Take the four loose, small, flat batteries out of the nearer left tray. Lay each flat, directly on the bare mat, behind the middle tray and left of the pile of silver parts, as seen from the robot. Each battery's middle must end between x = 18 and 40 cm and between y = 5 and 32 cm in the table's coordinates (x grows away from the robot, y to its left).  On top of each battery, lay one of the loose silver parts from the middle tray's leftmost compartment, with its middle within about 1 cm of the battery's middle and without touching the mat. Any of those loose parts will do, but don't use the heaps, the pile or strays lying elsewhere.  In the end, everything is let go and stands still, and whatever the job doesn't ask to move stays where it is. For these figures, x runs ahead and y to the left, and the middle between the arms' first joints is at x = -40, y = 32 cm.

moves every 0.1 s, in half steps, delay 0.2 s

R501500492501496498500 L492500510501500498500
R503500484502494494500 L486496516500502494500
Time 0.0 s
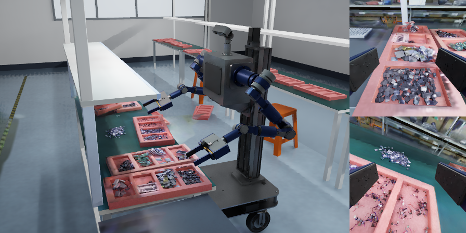C520 R454683790412538472460469586087e584665848 L524683598413538468466500594086e658667646

R504500489501496496500 L490494509
R504498482504494495500 L491494507499502496500
R507500475505490491500 L487496512
R506498470503488491500 L485496514499500496500
R504500482502492494500 L494496506e488508485
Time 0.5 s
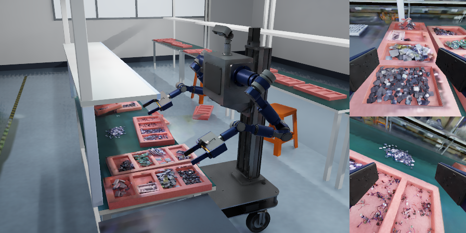C520 R454684787415542469454470584087e579666850 L521683602414542470467499594086e654669646

R504498482502492494500e483508494 L494496504499500497500e492506480
R507500475505490493500e473512493 L494496506499502496500
R504498472503490492500 L490496509
R504500472503490491500 L491496507499502497500
R504498476503492491500 L494496506499502496500
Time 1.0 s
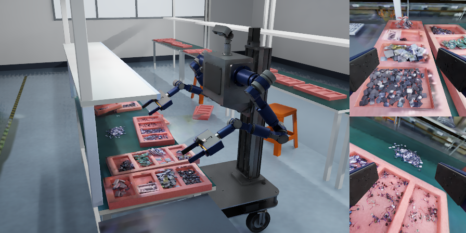C520 R455683781421549463445471579087e570668851 L518683605415545471467500595086e650672644

R505498474503492492500 L491496507
R506500472503490491500 L488496511499500496500
R506500472503488491500 L490496511500500494500
R506498472503488491500 L488494511500500494500
R506500470503490491500e454510481 L487496512499502496500
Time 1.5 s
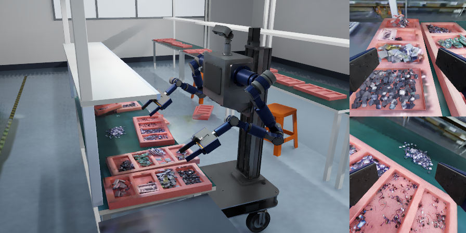C520 R456683773429556458436474572087e558670851 L515683609417548473469500595086e644674644

R504498470503490491500e453510477 L487496512501502496500e475510487
R506498470504490489500 L490498511500500494500e473510486
R506498472504490489500 L488496511499500496500
R504498472503490491500 L488496511499502496500
R504500472501492490500 L488498511500502494500
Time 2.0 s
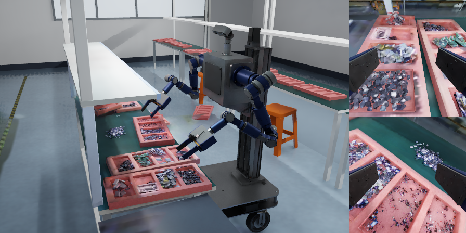C520 R457683766439564453427478565087e545671848 L511682614419553475470500595086e636677644

R503500484500496494500 L494496504
R504500482502494494500 L494496504
R507502475503490491500 L490498509499500496500
R506498470503490491500 L487500512500500494500
R508500471504490489500 L485496512502500494500
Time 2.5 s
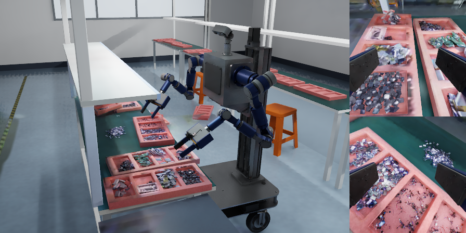C520 R458683760448570451421483559087e534671844 L508682618421556476471500596086e629679645

R505500474501490490500 L488498511502502494500
R507498475501488492500 L487496512499502496500
R512500472503486491500 L486498516500500494500
R512500472503484491500 L483498517500500494500
R512500472503484491500 L484496515500502494500
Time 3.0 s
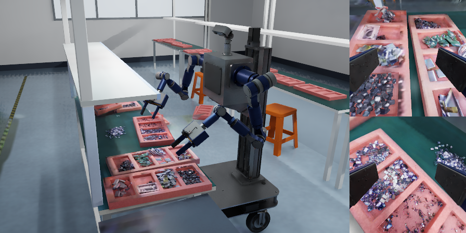C520 R460683753460576448414489550087e524669838 L504682623423560478472500596086e619680646

R508500484502492494500 L492498506
R509500486501490496500 L492498506501500496500
R514502484504484495500 L489500513500500494500
R516502480504484495500 L484498515500500494500
R516502480502484494500 L484498515500502494500
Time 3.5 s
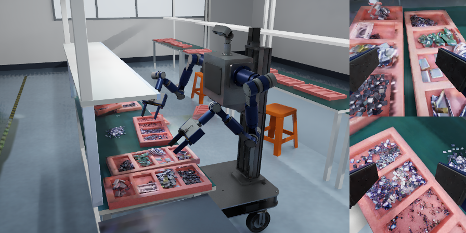C520 R462684748472580446408494539087e517667834 L501682627426565480473500596086e610679649

R509500486501490496500 L491498507
R510500489503490497500 L491498507501500496500
R515502486503484497500 L487500512500500494500
R517502483501480496500 L484498515500500494500
R517502483501482496500 L486500514501500492500
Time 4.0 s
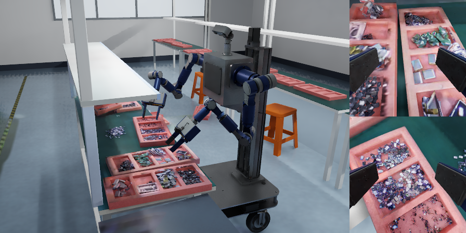C520 R465684744482582445404497527087e512665831 L497681632429568482475500597086e602678651

R518502485503482497500 L486498514503500492500
R519502488503482497500 L484498515502502494500
R519502488503482499500 L484500515500502494500
R517502487503482499500 L487500512500500494500
R519502488503480499500 L487500512500500494500
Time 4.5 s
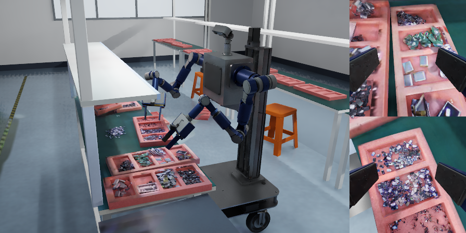C520 R469684740494584445400499510087e507662828 L492681638433573484477500597086e593676654

R519502488503478499500 L485500514500500494500
R521502488503478499500 L484500515502500494500
R516502491502484501500 L490500509502500494500
R518502491502484501500 L490502509500500494500
R522502491502478501500 L485502514500500494500
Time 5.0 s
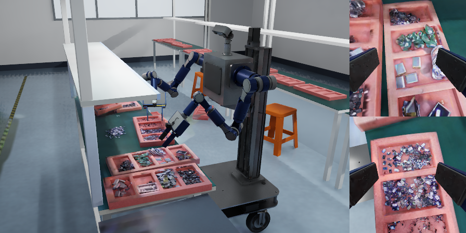C520 R474685737505585447400500491087e503660825 L488681643437576486478500598086e586673657

R523502489502476501500 L484500515502502494500
R526504488502474501500 L487506512502502494500
R528504487502470501500 L490514509
R523502489502476501500 L494514504499500496500
R523502489502478501500 L495516502
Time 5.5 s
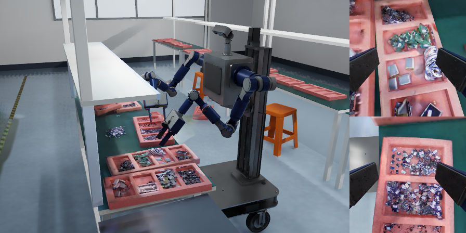C520 R479685735515586451405499470087e500658822 L484682648441580488479500598086e580670660

R527502489502472501500 L492520504499498496500
R520502490502478501500 L496516501
R518504491502482501500 L499516497
R522506493502480501500 L499518496
R517504493502484501500 L502516494
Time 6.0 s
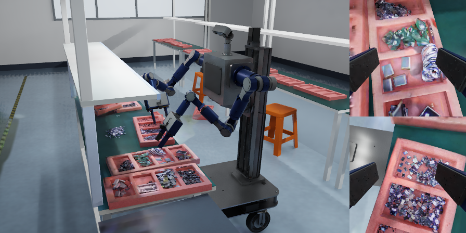C520 R485686732524587457413500450087e497655817 L482685651443582488480500598086e579669660

R511510493502488501500 L503512492
R510514495501492503500 L503512492
R510514495501492503500 L503512492
R508514496502492501500 L503512492
R508512496 L503510492
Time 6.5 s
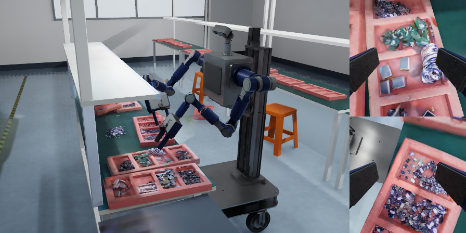C520 R488688731528588462420500440087e496654814 L481688651443581488479500598086e581670660

R505512498500498500500 L505508493
R503512499 L505506493
R503510499 L503504492
R503510499501498503500 L503504492
R503510499 L503504492
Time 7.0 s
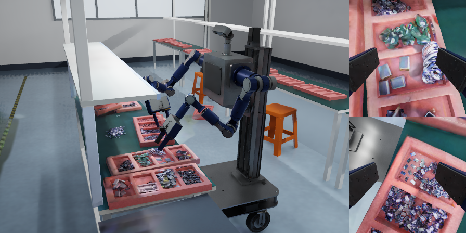C520 R489691731529589464422500437087e497655814 L481690651443582488479500598086e582670660

R503508499 L503504491
R503508499 L502504494
R503510499 L501504498
R503508499 L501504498
R503508499 L501504496
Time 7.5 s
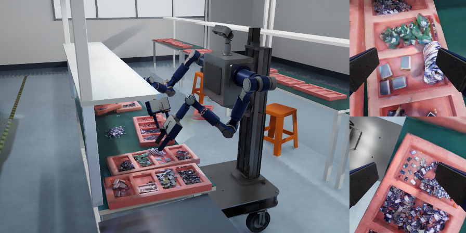C520 R489693731528589465422500437087e497655814 L482690650443582488479500598086e582670660

R503510499502500501500 L501506498
R504510499 L501506498
R503508499 L501506498
R503506499 L500504500
R503504499
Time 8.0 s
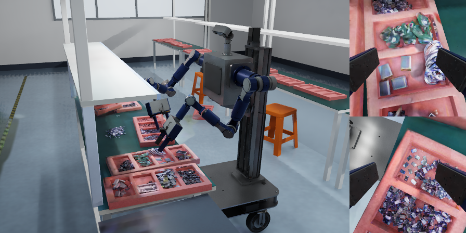C520 R489695731528590465422500437087e498656814 L482691650443582488479500598086e583671660

hold
hold
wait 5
R501512498500500500460 L499510497500502500460
R500522500501500503460 L499520496500502500460
R500526500501500503460 L501526496500500500473
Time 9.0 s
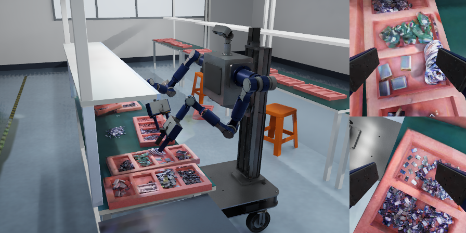C520 R489696731528590465422500437076e498656814 L482692650443582488479500598076e583671659

R500526500502500501466 L501528496501500498487
R500526500502500501481 L499530496501500498494
R500514500502500501493 L499518497
R500512500 L500518500
R500514500 L500524500
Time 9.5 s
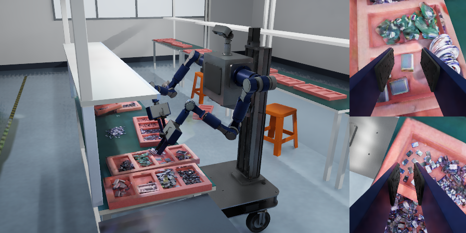C520 R489702731527590467423500437019e500658814 L481699649444582488480500598039e586672658

R500512500 L502520501
R502506501 L500516500
L500518500
R500508500501500503500 L500518500
R500512500 L500518500
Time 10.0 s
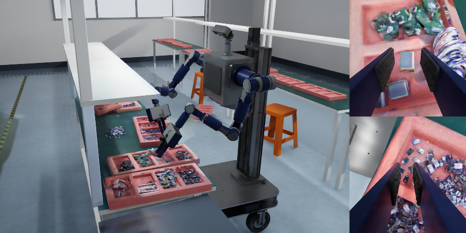C520 R489705731527591467422500437017e501659814 L481703649444582488480500598038e588673657

R502514501 L500516500
R502514501 L500514500
R502512501502500501500 L500512500
R500510500 L502510501
R496504501502514501500 L502506501
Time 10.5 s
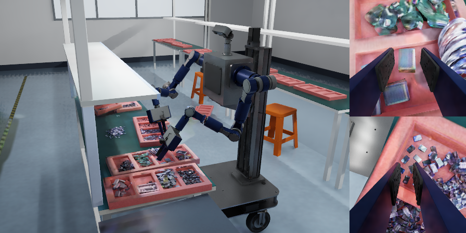C520 R489708731526591468423499437017e502660815 L481707649444582488480500598038e590674657

R493500502500528500500 L500502500
R495500502500530500500
R497504503500530500500
R497502503500532500495 L500502500500500500474
R497502503500532500495 L500502500500500500474
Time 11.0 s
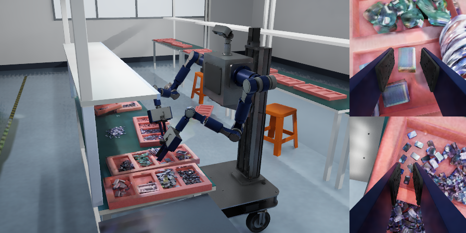C520 R489709730520591464412500452017e505662817 L481708649444582488480500598038e590674657

R497504501500530500500 L501502503502500501486
R497504501500530500500 L500502500500500500486
R497502501500516500487 L502492501500500500487
R499502502500504500487 L502482501
R499500502500500500494 L500476500
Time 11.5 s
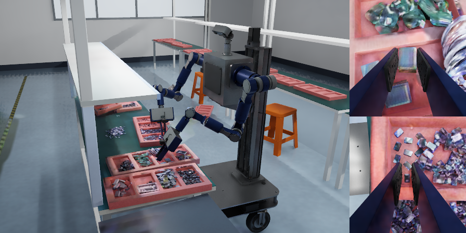C520 R488709731509591460403500477010e511666820 L481708648443582488479500598026e590674656

R500500500500500500494 L500472500
R500500500500500500494 L500470500500502500490
L500480500
L495480502500504500490
L492476506500506500490
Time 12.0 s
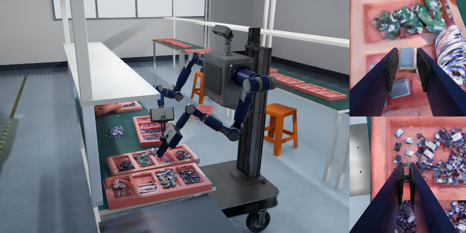C520 R488709731509591460403500477007e512666820 L482703648444582488480500598026e588673657

L489472507500506500490
L491472507500506500490
L491472507500508500490
L492474506500508500490
L484482509500508500490
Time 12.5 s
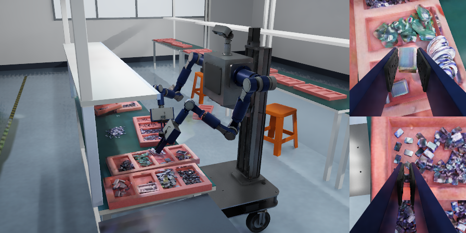C520 R488709731509591460403500477007e512666820 L480696650443582491485500599026e584672657

L478488513500508500490
L478490515500508500490
L478490515500508500490
L478490515500510500490
L477490517499510502490
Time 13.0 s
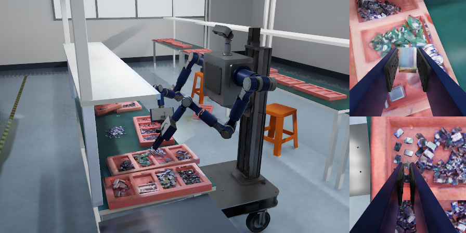C520 R488709731509591460403500477007e512666820 L476693653443582496492500600026e578670656

L477490517499510502490
L483492513500506500490
L481496512500506500490
L478498515500508500490
L478498515500508500490
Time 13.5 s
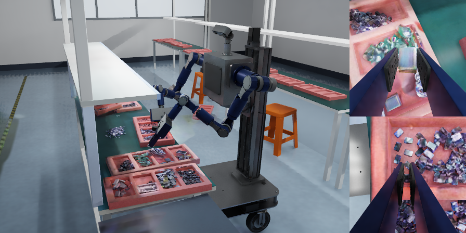C520 R488709731509591460403500478007e512666820 L470691657443582500500500600026e574667655

L478500515500508500490
L477500517500508500490
L475498517502508501490
L475498517500510500490
L478500515500508500490
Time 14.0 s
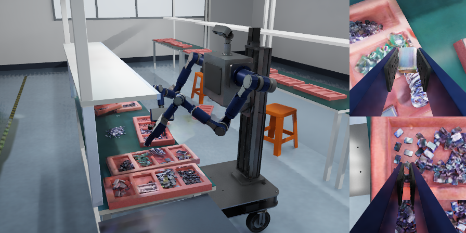C520 R488709731509591460403500478007e512666820 L464691661443582504507500600026e569664654

L478498515500508500490
L478500515500508500490
L478500515499508502490
L477500517500508500490
L477500517500508500490
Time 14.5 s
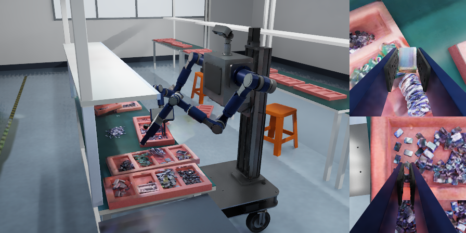C520 R488709731509591460403500478007e512666820 L459691665444582508515500599026e565661653

L475498517500508500490
L477500517500508500490
L480498514500508500490
L483504513500508500490
L480508514500508500490
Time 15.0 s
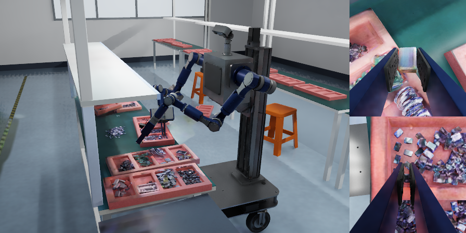C520 R488709731509591460403500478007e512666820 L453691670445582513522500597026e560658653

L478510513500508500490
L478510513499508502490
L479512516499508502490
L479512516500508500490
L487504508
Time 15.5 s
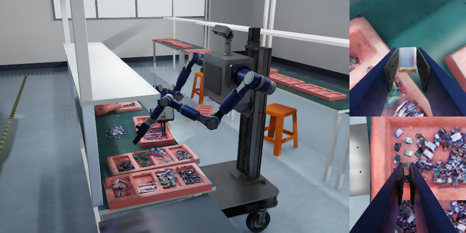C520 R488709731509591460403500478007e512666820 L448694674445582516529501596026e557654652

L492508506
L492518506500504500490
L492520506
L492516506502504501490
L494516506
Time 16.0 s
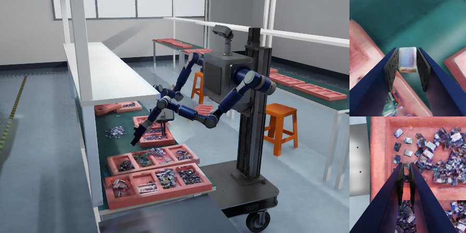C520 R488709731509591460403500478007e512666820 L444698676446582519533500594026e555652651

L494514504
L495510502500502500490
L497510501
L497510501
L497510501500502500490
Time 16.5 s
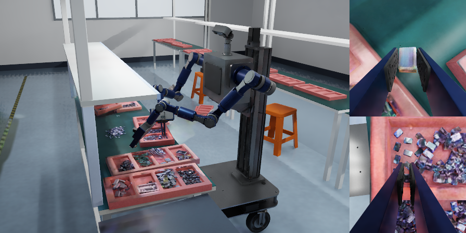C520 R488709731509591460403500478007e512666820 L443701677446582521535500594026e554652651

L497510501
L499510502
L499508502
L497508501498502499490
L497508501
